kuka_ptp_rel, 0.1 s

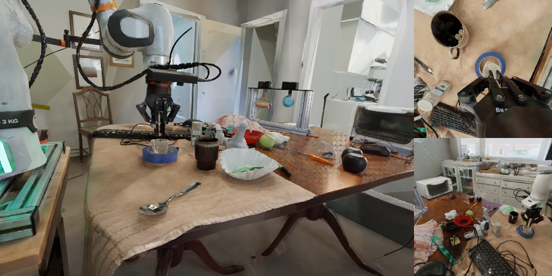R joints -7 -8 2 -163 -10 155 -93, 364 -33 96, 1 -6 -100, -99 -14 0, 16. Camera 197 -658 236, 46 86 -23, 89 -46 6

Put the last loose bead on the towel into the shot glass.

PTP_REL {A1 -0.12, A2 0.77, A3 -0.04, A4 0.04, A5 -0.39, A6 0.74, A7 0.27}
GRIP(0.0)
